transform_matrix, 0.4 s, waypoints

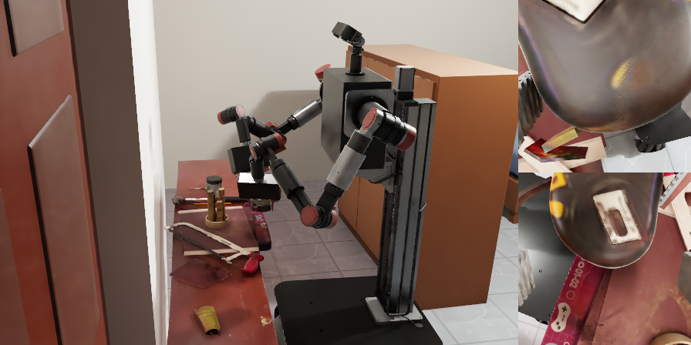R 348 2 177, -17 43 -89, 93 36 0, 70. L 333 83 141, -12 -49 -86, -97 23 0, 66. Camera 514 1775 889, -9 -93 -34, -99 10 0
right matrix: -0.321 0.932 -0.167 0.348 0.825 0.362 0.433 0.002 0.465 0.001 -0.886 0.177; gripper: 0.070
left matrix: -0.199 -0.972 -0.122 0.333 -0.838 0.233 -0.494 0.083 0.509 0.004 -0.861 0.141; gripper: 0.066

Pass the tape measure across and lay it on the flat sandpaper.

right matrix: -0.320 0.933 -0.164 0.350 0.827 0.359 0.432 -0.001 0.462 0.002 -0.887 0.183
left matrix: -0.199 -0.972 -0.122 0.333 -0.837 0.234 -0.494 0.083 0.509 0.004 -0.861 0.141; gripper: 0.056
